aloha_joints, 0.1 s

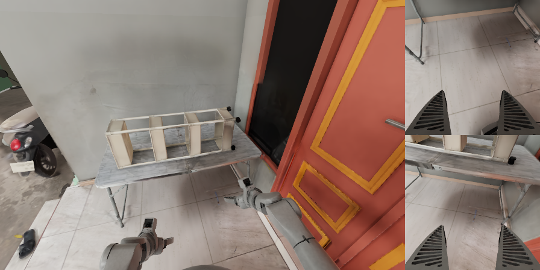R joints -51 -12 -11 -94 -6 -45 15, 599 -167 -10, 68 19 -71, 37 -92 11, 119. L joints 68 -1 0 -103 0 55 -1, 423 219 -115, 49 -3 -87, 0 -100 3, 119. Base. Camera 41 24 733, 84 -2 -55, -1 -100 1
[1.191, -0.013, -0.008, -1.790, -0.007, 0.955, -0.017, 0.99, -0.889, -0.203, -0.194, -1.645, -0.099, -0.778, 0.255, 0.99, 0.000, 0.000, 0.000]

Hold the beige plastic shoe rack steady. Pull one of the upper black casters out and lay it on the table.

[1.191, -0.013, -0.008, -1.790, -0.007, 0.955, -0.017, 0.99, -0.718, -0.310, -0.297, -1.570, -0.165, -0.673, 0.390, 0.99, 0.000, 0.000, 0.000]
